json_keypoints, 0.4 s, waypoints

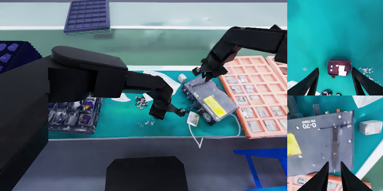R 593 -302 106, 0 -1 -100, 95 32 0, 21. L 461 -66 19, 0 0 -100, -88 47 0, 59. Base. Camera 221 22 603, 50 -3 -87, -5 -100 1
{"right": {"points": [592.1, -301.0, 226.2, 573.2, -308.5, 106.1, 612.2, -295.1, 106.3]}, "left": {"points": [460.4, -66.3, 138.6, 426.1, -47.8, 18.5, 495.5, -84.8, 18.7]}, "base": [0.0, 0.0, 0.000]}

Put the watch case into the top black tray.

{"right": {"points": [592.2, -300.8, 226.2, 572.9, -308.6, 106.2, 612.5, -295.0, 106.2]}, "left": {"points": [458.0, -65.7, 135.0, 429.0, -50.6, 15.2, 485.8, -80.8, 14.9]}}
